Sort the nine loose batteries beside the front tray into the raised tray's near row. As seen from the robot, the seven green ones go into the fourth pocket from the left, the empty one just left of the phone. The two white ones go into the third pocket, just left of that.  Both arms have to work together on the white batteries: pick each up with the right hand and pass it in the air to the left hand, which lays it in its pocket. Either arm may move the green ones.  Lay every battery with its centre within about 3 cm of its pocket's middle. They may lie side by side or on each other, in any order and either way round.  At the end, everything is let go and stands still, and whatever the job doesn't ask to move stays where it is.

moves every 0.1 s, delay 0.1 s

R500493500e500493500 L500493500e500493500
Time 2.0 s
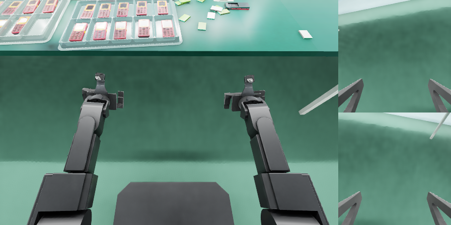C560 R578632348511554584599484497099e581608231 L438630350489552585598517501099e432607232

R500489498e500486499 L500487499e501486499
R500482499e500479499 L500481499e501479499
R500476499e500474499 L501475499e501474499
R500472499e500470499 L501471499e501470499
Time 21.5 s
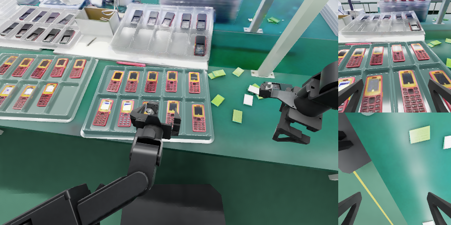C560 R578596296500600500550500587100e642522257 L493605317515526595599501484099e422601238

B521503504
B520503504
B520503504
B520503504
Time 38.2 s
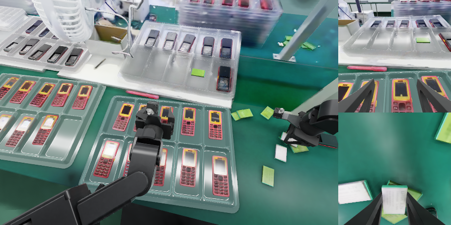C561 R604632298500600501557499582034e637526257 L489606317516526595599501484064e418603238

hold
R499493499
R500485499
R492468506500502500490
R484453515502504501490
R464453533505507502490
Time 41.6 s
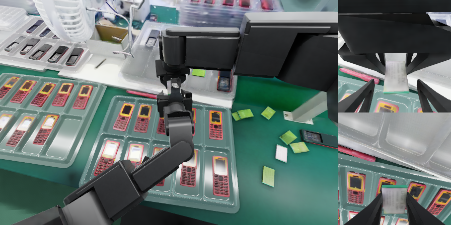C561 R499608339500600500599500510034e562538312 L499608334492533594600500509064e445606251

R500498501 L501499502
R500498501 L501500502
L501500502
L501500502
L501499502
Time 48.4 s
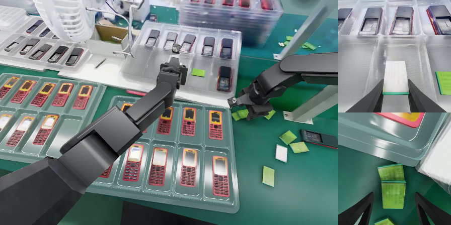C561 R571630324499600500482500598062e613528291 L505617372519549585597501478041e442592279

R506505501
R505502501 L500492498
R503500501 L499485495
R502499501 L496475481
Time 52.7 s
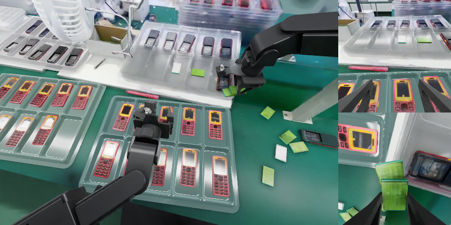C561 R557608338502600503502497600035e606519297 L488606317516526595599501484070e418603235

R448487548506512500490
R448491549505513500490
R450500545504511500490
R454508542503510501490
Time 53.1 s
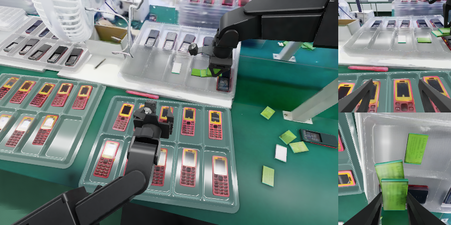C561 R537605356505599511519488598035e588520307 L488606317516526595599501484070e418603235

R473518526501507501490
R490521517501504500490
R505516509
R509511507
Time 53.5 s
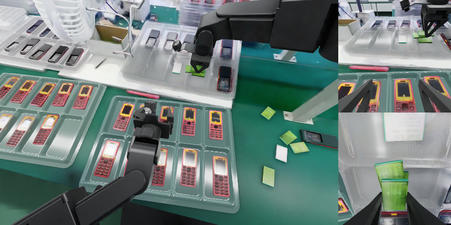C561 R527612365504599512526487596035e574525312 L488606317516526595599501484070e418603235

R503505503
R500501502
hold
hold
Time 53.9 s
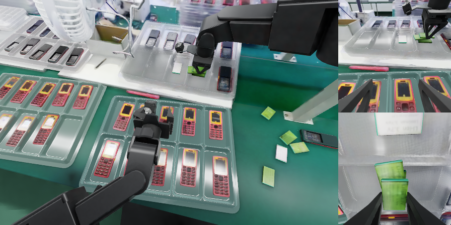C561 R529613366505599513527487595035e573527312 L488606317516526595599501484070e418603235

hold
hold
hold
R499503500
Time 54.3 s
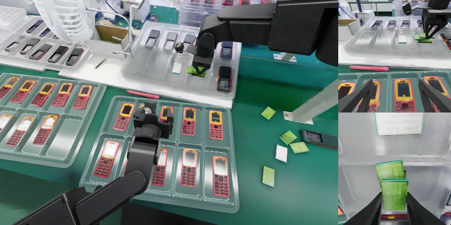C561 R529614366505599512526487596035e573527312 L488606317516526595599501484070e418603236

R499506501
R500509501
R501511500
R502510499
R503509499
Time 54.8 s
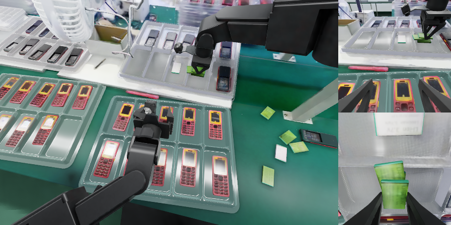C561 R528615367504599513525487596035e572527312 L488606317516526595599501483070e418603236

R503507498499501499514
R503506499499501499514
R503505499500501500513
hold
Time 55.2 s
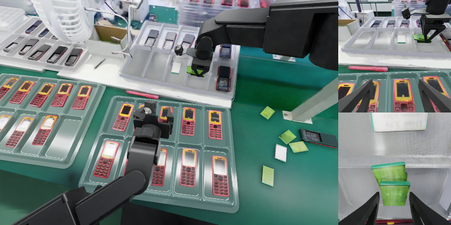C561 R529617367505599512526487596045e571528313 L488606317516526595599501484070e418603235

R499497499
R499497500
R499497500
R499489500
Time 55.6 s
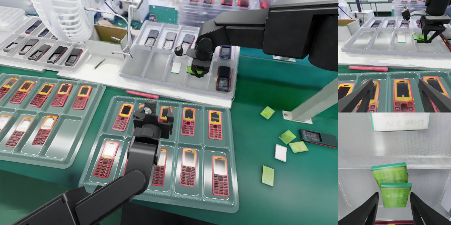C561 R529617366505599512526487596048e572529312 L488606317516526595599501484070e418603235

R499483498
R509470489500506501513
R519462478500511502513
R532471461500516504507
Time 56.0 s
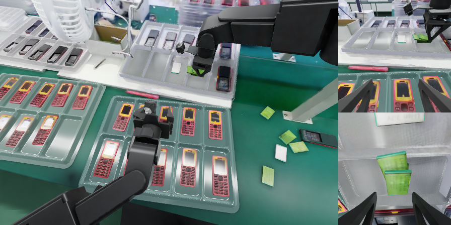C561 R530613364508599512531486594053e575526312 L488606317516526595599501484070e418603235

R537484447499522505500
R537495437497524505500
R535501435497526506500
R533505436497528506500
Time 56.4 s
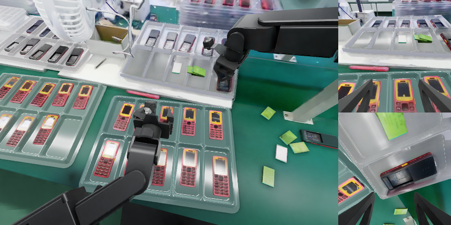C561 R551604347509599511567486573059e603523299 L488606317516526595599501484070e418603235

R534505437496529505500
R534506441497530505500
R533507443498530506500
R536510443497530505500
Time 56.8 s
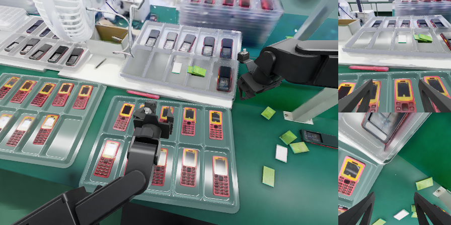C561 R567607325507600507594491534059e621527283 L488606317516526595599501484070e418603235

R538511443497531505500
R538514444498530505500
R540516444498529504500
R539524447497526503500
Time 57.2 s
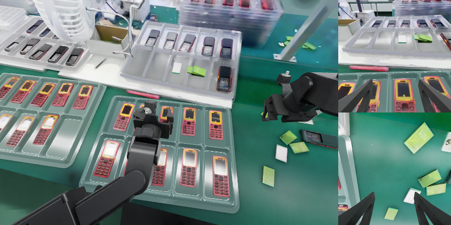C561 R584613304502600503599498488059e633531264 L488606317516526595599501484070e418603235

R538529452498523502500
R522534468498516501500
R511536485498510500500
R498528498498505501500
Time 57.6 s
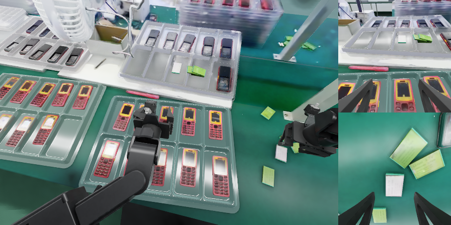C561 R596623287501600501593499462059e639532248 L488606317516526595599501484070e418603235

R495521500
R497510500
R500506498
R500503498
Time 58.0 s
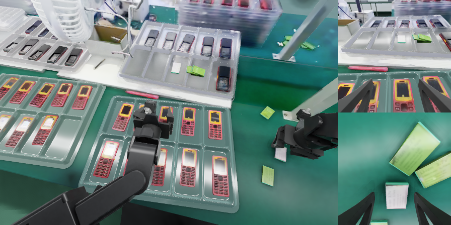C561 R594630288500600501591500459059e638537250 L488606317516526595599501484070e418603235

R500503498
R500503498
R500503498
R499502498
R499501499
hold
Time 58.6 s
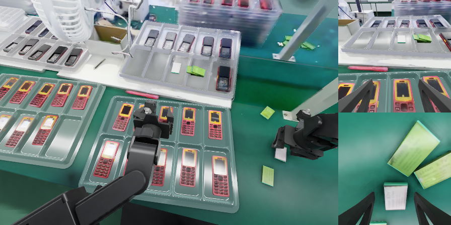C561 R595631287501600500591500459059e638538250 L488606317516526595599501484070e418603235

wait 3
R498502499
R497505498500499500500
R499505498
R503504499
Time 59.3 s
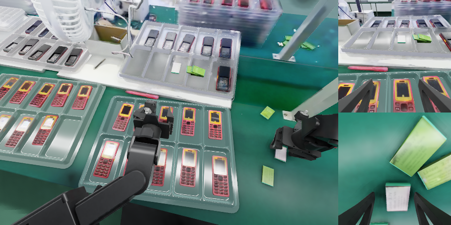C561 R594632287500600500591500459059e637538251 L488606317516526595599501484070e418603235

R504503499
R503501499
R503501500
R503501499
R503501499
R503501499
R503501500
R503501500
R503501499
R503501499
R503501500
R503501499
R503501499
R503501500501499499460 L500500500501500500496
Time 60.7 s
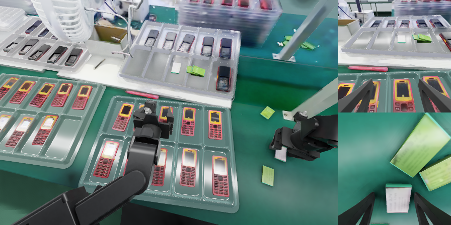C561 R594633287499600500591501459059e637539251 L488606317516526595599501484070e418603235

R503501500501499499460
R501501499500499500460
R500499500501498501468
R501499499500499500468
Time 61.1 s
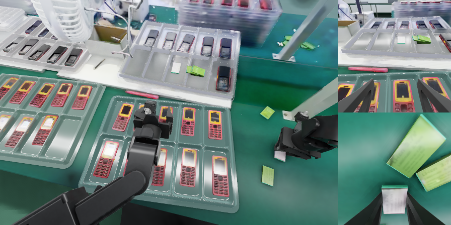C561 R594633287500600500591500459034e637539251 L488606317516525596599501484066e418603235

R501499499500499499468
R501492499
R500485499
R493469507
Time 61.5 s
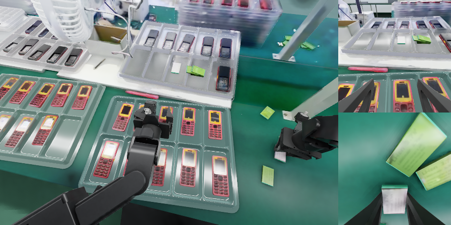C561 R594633286499600498591500459034e638538251 L488606317516525596599501484066e418603235

R488453517503498500490
R469454534505494501490
R457462542504491500490
R441474548504487502490
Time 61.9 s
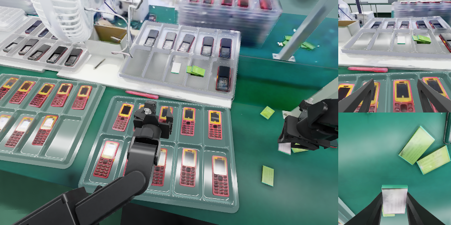C561 R588619292501600497592498461034e636535256 L488606317516525596599501484066e418603235

R440479546504487502490
R448484544503488500490
R450486546503488499490
R450488546503488498490
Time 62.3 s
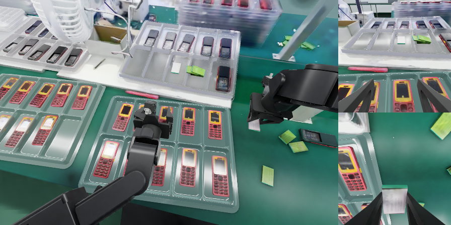C561 R564612308498600497598502479034e622538279 L488606317516525596599501484066e418603235

R450489546503488498490
R449490545503489499490
R449491545504490499490
R448492542504491498490
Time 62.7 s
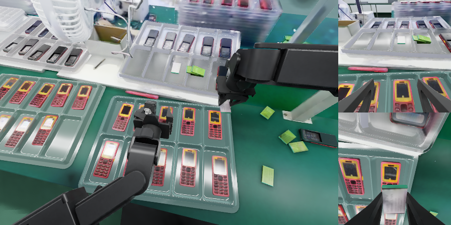C561 R541610323498600497600502496034e602535298 L488606317516525596599501484066e418603235

R446493540503492498490
R444493537503493498490
R444493535504496498490
R449494525503498499490
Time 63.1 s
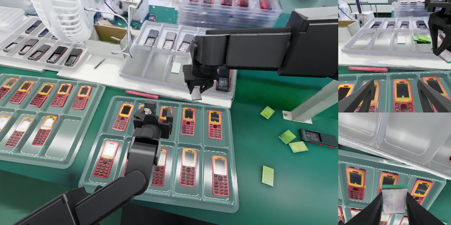C561 R517609334499600497600501509034e580533309 L488606317516525596599501484066e418603235

R455494516503500499490
R472494510503501499490 L506500502499498500500
R483495505503501499490 L513500505498496500500
R495495505 L527499511497490498500
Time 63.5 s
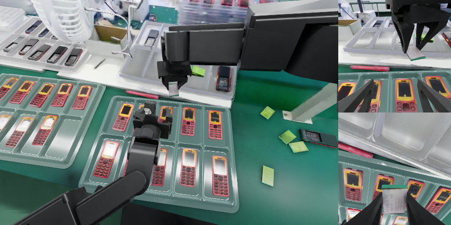C561 R500608337499600498599501511034e562534313 L487607317513527596599502486066e421604236

R500495506 L536497517496486498500
R500494506 L535497527496486497500
R500495506 L525498532497487499500
R500496504 L509499532498492501500
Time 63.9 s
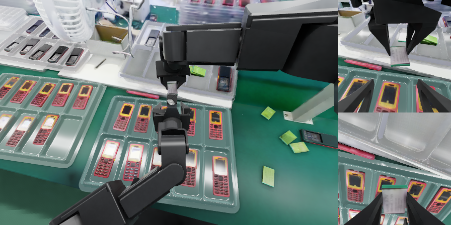C561 R499608338500600499599500510034e561534313 L499608323496533594600500504066e440608241

R500497503 L500498531500497500500
R500497502 L494496525
R500497502 L494496520
R500497502 L496496513
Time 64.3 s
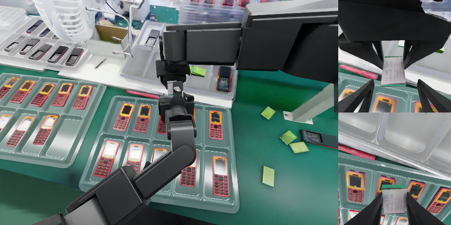C561 R499608338500600499599500510034e561534313 L501609332492534594600501508066e447608248

R500498501 L496495508e498497510
L498496505e498497508
L498495505
L500497503
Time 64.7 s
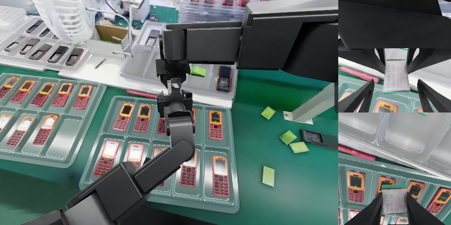C561 R499607339500600500600500510034e561533313 L499608334491534594600500510066e446607250

L499497503
L499497503
L499498502
hold
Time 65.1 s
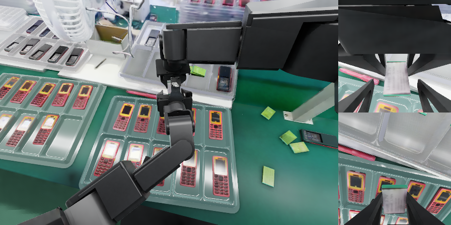C561 R499607339500600500600500510034e561533313 L499608335491533594600500510066e446607250

hold
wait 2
L500499500500500500460
L500499500500500500460
L500499500500500500460
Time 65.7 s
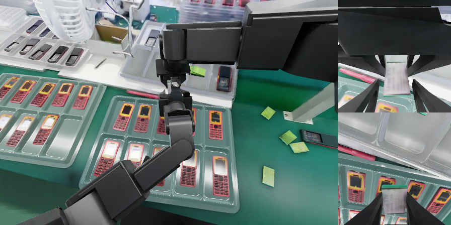C561 R499607339500600500599500510034e561533313 L499608335491533594600500509042e446607251

L500499500500500499467
L500499500500500499468
L499499500499500500468
hold
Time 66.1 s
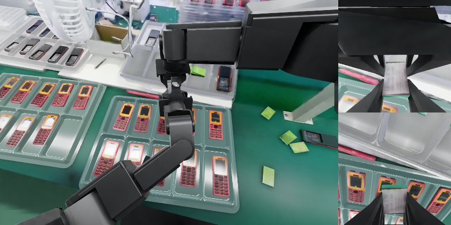C561 R499607339500600500600500510034e561533313 L500608335491534594600500509034e446607251

hold
hold
hold
R501500500500500500519
R501500500500500500519
